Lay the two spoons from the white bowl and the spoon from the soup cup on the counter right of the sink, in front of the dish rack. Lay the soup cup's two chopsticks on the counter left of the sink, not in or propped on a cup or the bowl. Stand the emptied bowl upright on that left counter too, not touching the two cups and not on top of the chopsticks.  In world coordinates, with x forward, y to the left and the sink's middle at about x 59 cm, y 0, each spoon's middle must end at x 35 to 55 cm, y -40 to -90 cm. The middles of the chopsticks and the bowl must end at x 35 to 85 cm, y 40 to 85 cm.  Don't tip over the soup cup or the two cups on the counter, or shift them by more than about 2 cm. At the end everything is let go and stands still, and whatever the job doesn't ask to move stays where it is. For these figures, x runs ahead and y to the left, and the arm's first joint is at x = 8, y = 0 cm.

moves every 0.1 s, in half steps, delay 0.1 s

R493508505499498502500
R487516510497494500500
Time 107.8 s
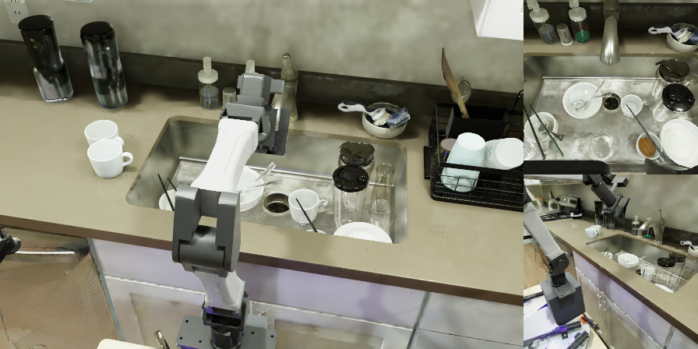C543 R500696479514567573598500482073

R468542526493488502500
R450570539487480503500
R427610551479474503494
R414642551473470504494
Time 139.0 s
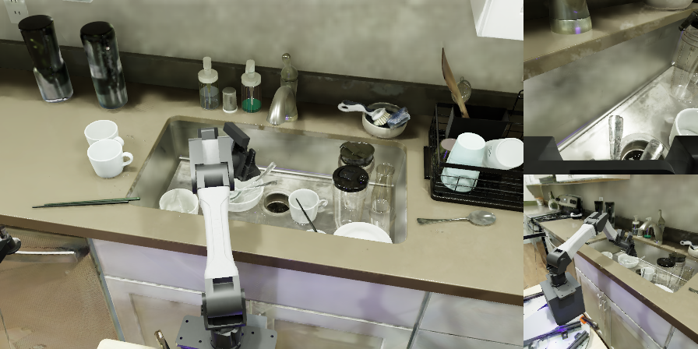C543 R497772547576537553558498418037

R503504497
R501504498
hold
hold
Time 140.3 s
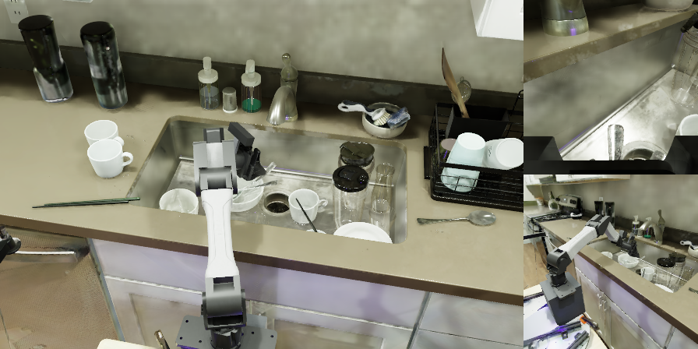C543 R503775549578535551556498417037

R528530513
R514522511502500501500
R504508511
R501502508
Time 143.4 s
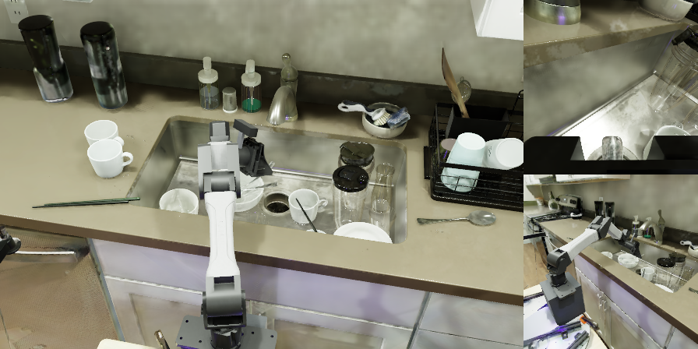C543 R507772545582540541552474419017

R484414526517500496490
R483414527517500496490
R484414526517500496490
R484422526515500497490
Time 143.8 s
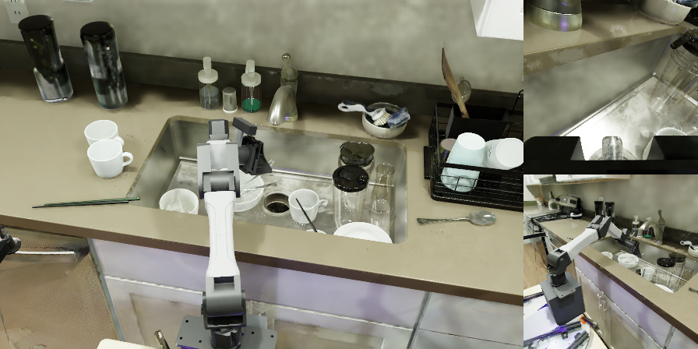C543 R507770546583539541552475419017

R489440520513500497490
R495468512507502498490
hold
R505516494
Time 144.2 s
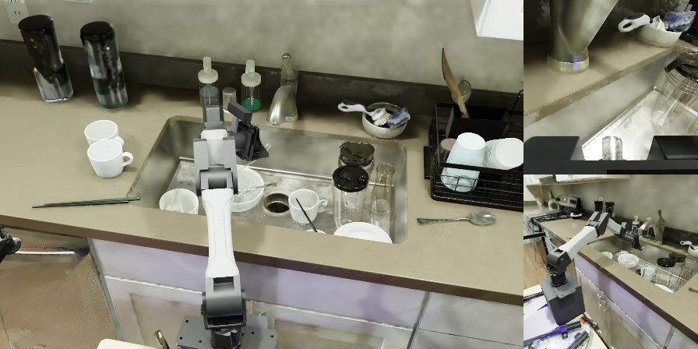C543 R505759550583534544552481417017

R504526493
R502526491
R504524493
R502524494
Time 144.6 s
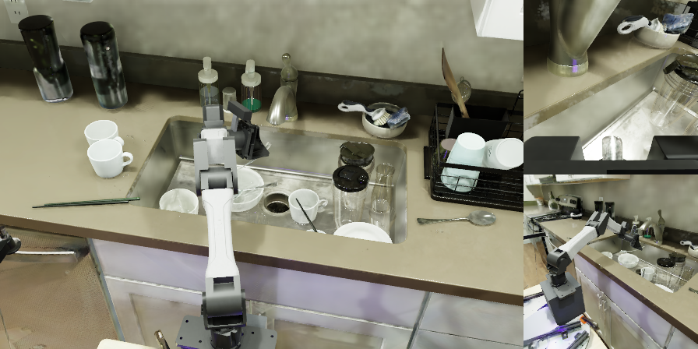C543 R505758550583534544552481417017

R502524494
R502522494
R502522494
R502520494
R501518496
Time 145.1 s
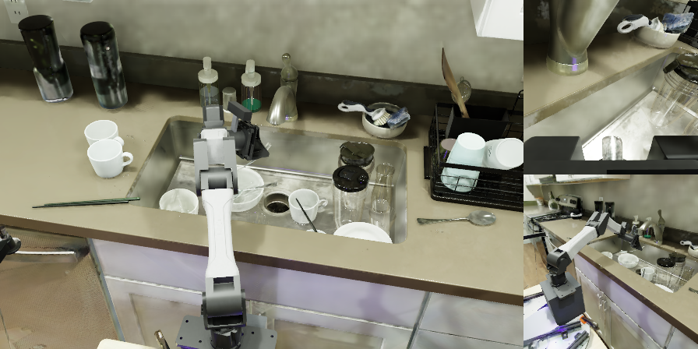C543 R505759550583534544552480417017

R503514497
R501506498
hold
hold
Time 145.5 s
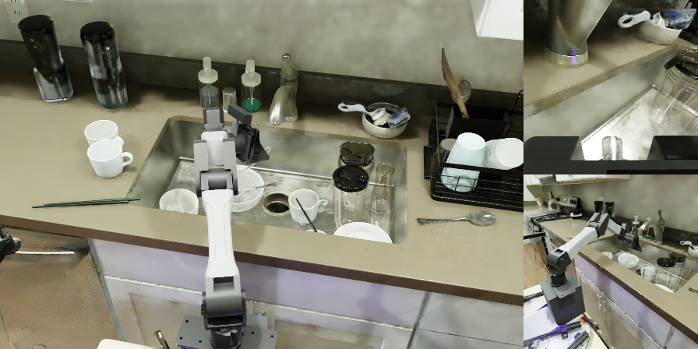C543 R505761549583534543552478417017

hold
R505496497496498499490
R509494492490496497490
R519486480475492490490
R529476472461488484490
R547458461448488475490
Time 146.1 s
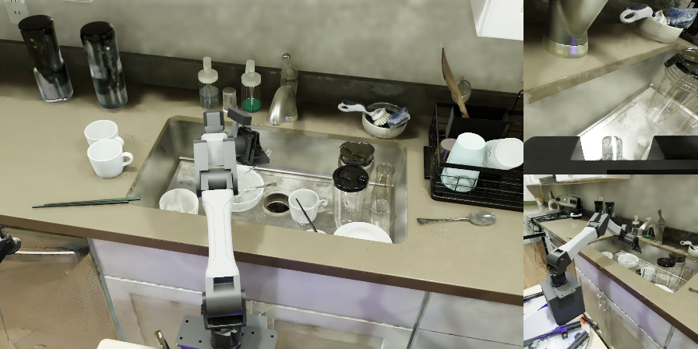C543 R506764546584536542552470420017

R562438456441488467490
R572430448444496461490
R574426442449502455490
R571438436473518454490
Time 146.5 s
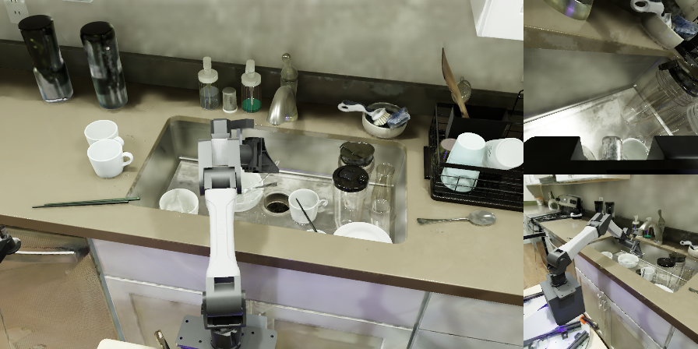C543 R514766538587535535550440437017

R565452427490532456490
R556460419516542464490
R547466417540548471490
R540466417555544480490
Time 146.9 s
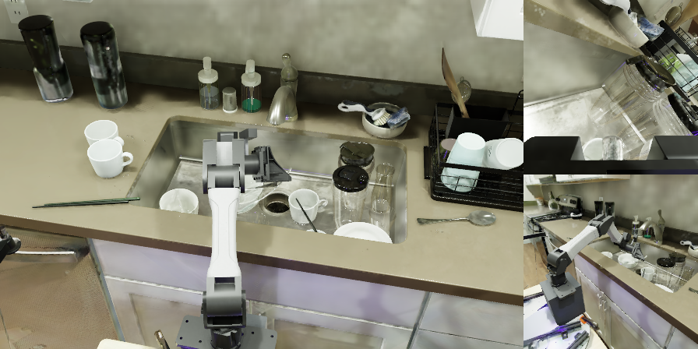C543 R522766528596517523529433432017

R537458424570540488490
R537444430582532492490
R539428444596528496490
R544416443597524499490
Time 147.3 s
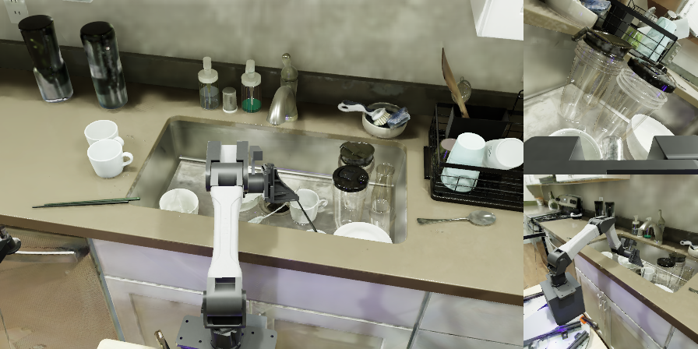C543 R527769513599507509511454412017

R549414444600522502490
R557412441600520502490
R562410437598520503490
R576406433593518507490
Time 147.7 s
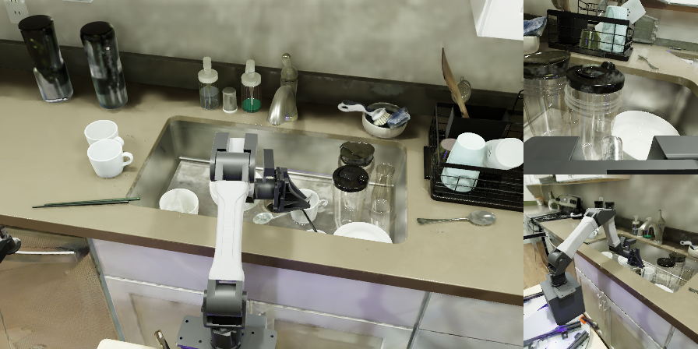C543 R535761499600506500501491400017

R586404431590518510490
R603402432584516515490
R613402432576512518490
R622406440563506521490
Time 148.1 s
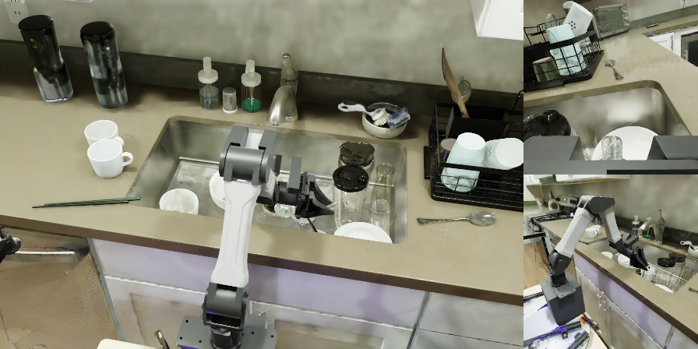C543 R553748481598514489485531406017

R625412445549498522490
R629418456533488522490
R630424462523480522490
R634426473508470519490
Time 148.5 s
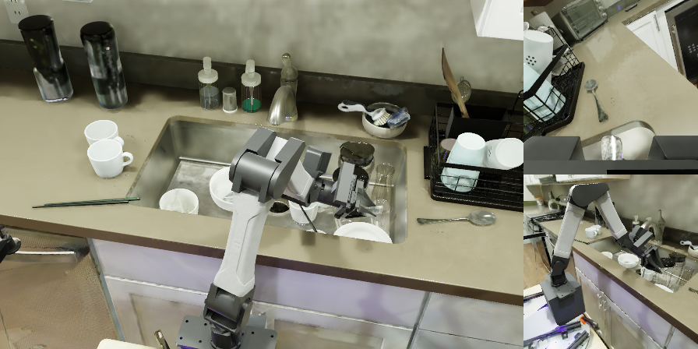C543 R573738468596526486475545414017

R641418489502462517490
R650406504494452511490
R653406509488446508490
R653426512479438506490
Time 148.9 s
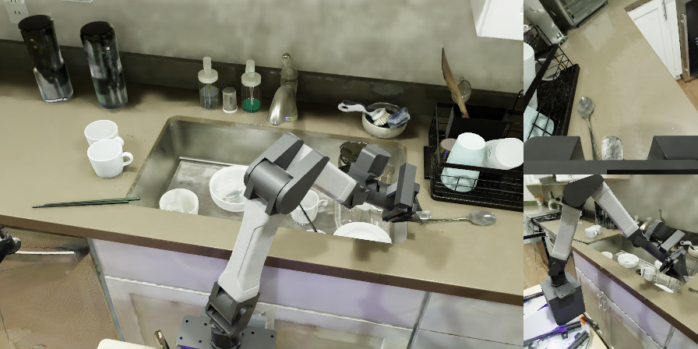C543 R602727460593537496480541411017

R648460513471432507490
R631494514468430507490
R618506517469432506490
R593516522475438502490
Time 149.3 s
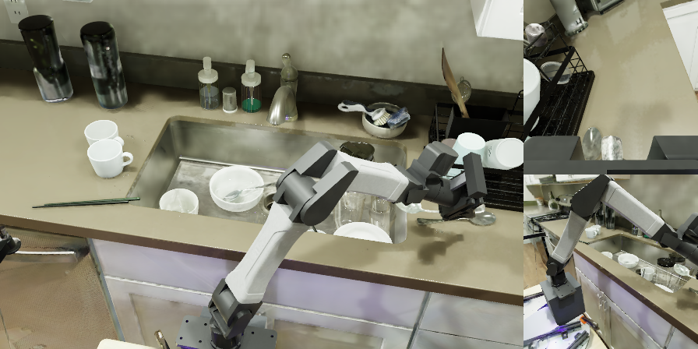C543 R624726457589543511498529404017

R576518524482446500490
R553536523486458501490
R542552522489466504490
R526560519492476504490
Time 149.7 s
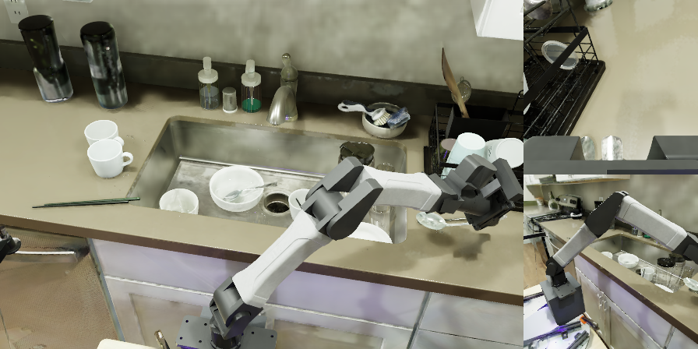C543 R637734459583550525518520404017

R517560514493484505490
R511540509497490503490
R512520507500494500490
R513500506
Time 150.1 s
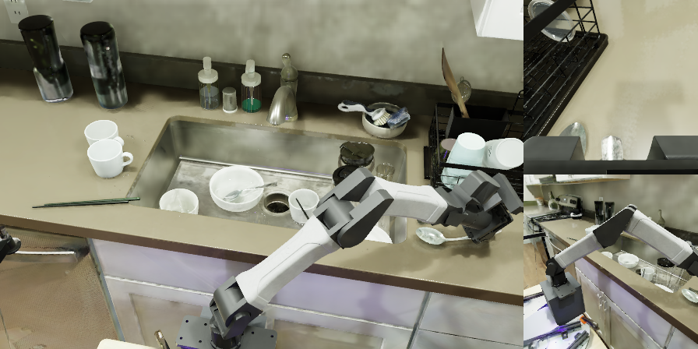C543 R638747460578556528523517404017

R513496506
R510496503
R510496503
R507496504
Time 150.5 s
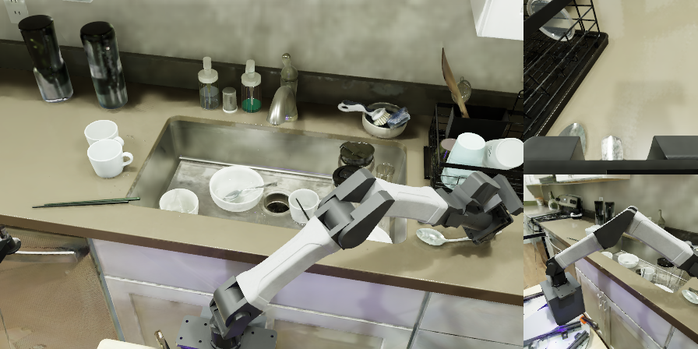C543 R638747460578555528523517404017

R507496504
R507496504
R507496504
R507496504
R506496502
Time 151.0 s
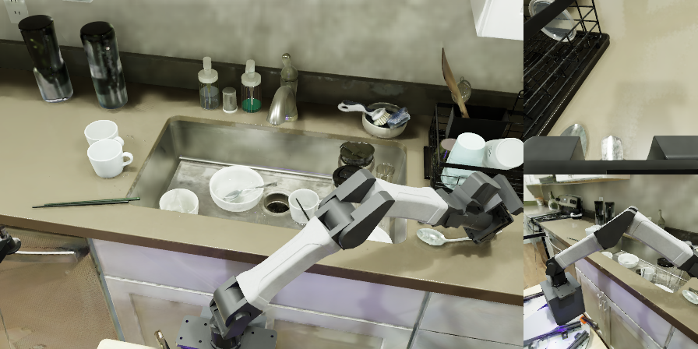C543 R639747461578555529524517404017

R503496500
R503496497
R501496498
hold
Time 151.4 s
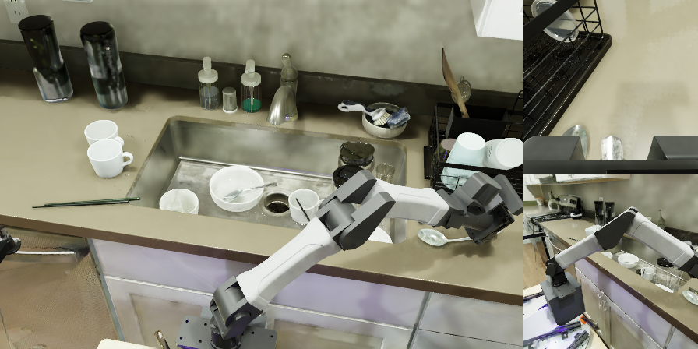C543 R639747461578554531525517405017

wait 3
R501498498499500502514
R501498498499500502514
R501498498500500500513
hold
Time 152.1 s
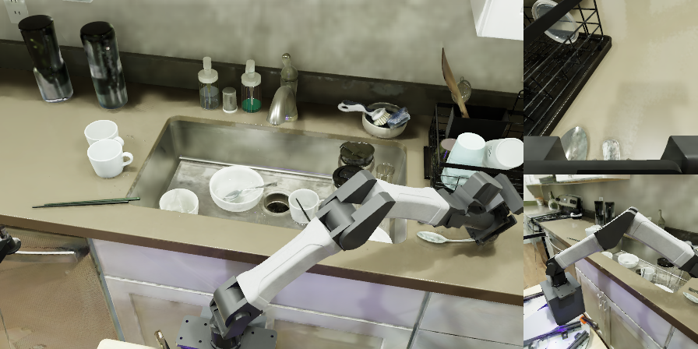C543 R639747461579554531525517405030

R498504499
R497504500
R497504500
R497504500
R497492500
R496480499501500498500
R496444499502500494500
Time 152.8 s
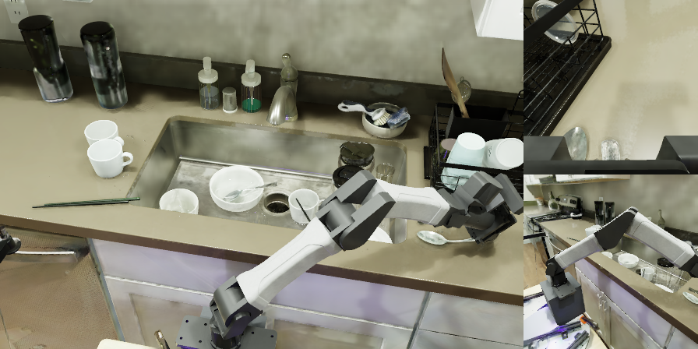C543 R639747461578554530525517405029

R494410498505500488500
R482380500506500487500
R471354504508502484500
R450346516510504485500
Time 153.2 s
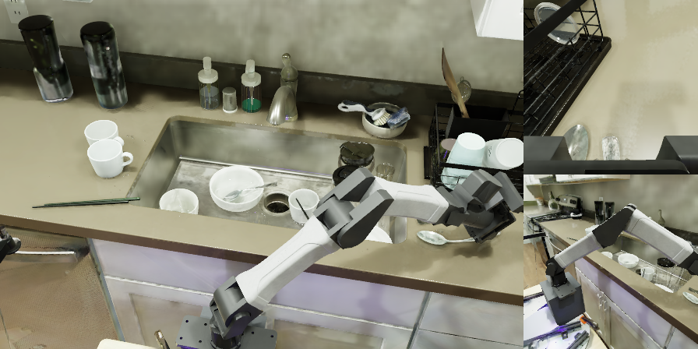C543 R638743460578554531525517405029

R430358525510504490500
R398386543510508500500
R368412560509508508500
R349436570511510512500
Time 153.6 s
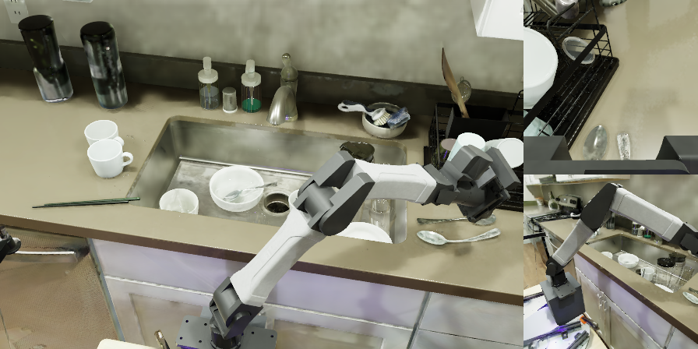C543 R624725463579553531524519405029

R343446568511512512500
R344458561513514513500
R345464556513516513500
R347474553514518511500
